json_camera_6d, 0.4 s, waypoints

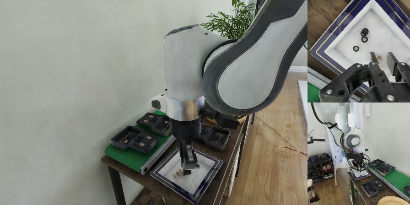R 89 175 456, 10 91 41, 3 41 -91, 24. Camera 390, -7 -91 -42
{"arm": {"position": [0.089, 0.175, 0.456], "rotation": [0.995, -0.101, -0.013, 0.029, 0.407, -0.913], "gripper": 0.024}}

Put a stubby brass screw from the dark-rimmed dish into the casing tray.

{"arm": {"position": [0.090, 0.191, 0.463], "rotation": [0.997, -0.081, -0.003, 0.031, 0.412, -0.911], "gripper": 0.023}}
